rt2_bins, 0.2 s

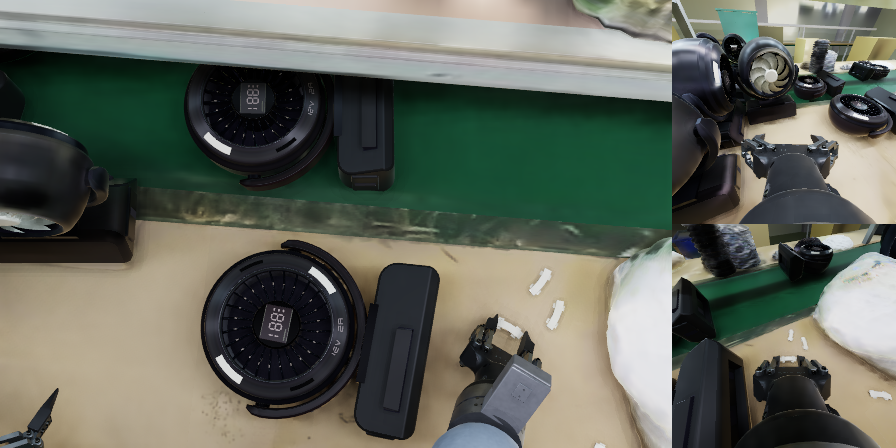R 392 -243 22, 55 -27 -79, -45 -89 -1, 39. L 290 334 107, 77 -20 -60, -25 -97 1, 103. Camera 304 -30 993, 21 2 -98, 8 -100 0

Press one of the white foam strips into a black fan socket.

0 129 126 162 148 133 146 186 128 128 128 128 128 128 0
